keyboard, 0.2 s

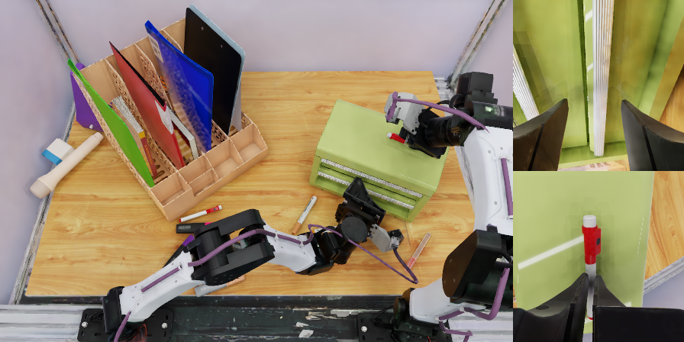R 338 750 516, -38 79 48, 40 -33 85, 9. L 242 897 479, 55 14 82, -5 99 -14, 51. Camera 972, -1 86 51, 100 1 0

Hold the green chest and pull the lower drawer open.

R> f4 x9 L> w2
